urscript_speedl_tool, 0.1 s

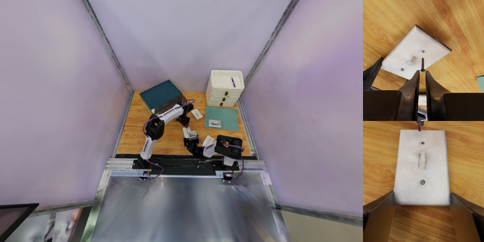R 62 927 375, -25 32 91, 96 -1 27, 70. L 36 878 459, 0 100 -1, 59 1 81, 5. Camera 954, 0 86 50, 100 0 0

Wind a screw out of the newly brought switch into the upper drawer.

speedl(in_tool([0.000, 0.000, 0.000, 0.00, 0.00, 0.00]), a=5) # right
rq_move(88) # right
speedl(in_tool([0.042, 0.004, -0.122, -0.18, 0.09, 0.62]), a=5) # left
rq_move(255) # left
